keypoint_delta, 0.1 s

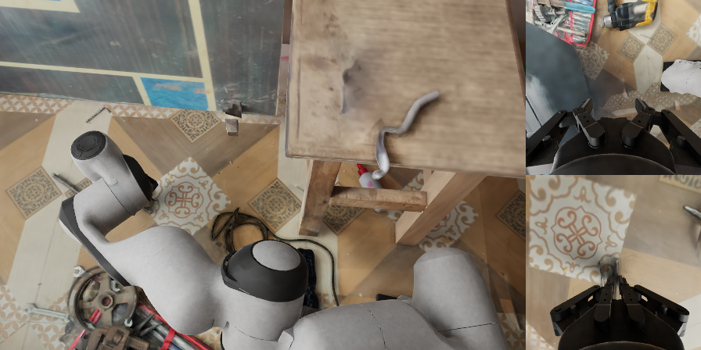R -333 1033 371, 0 100 1, -54 1 -84, 9. L -129 731 -424, -4 100 -1, 96 3 -27, 85. Camera 1057, 0 92 40, 100 0 0

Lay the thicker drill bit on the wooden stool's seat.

R525418502498501491507501507
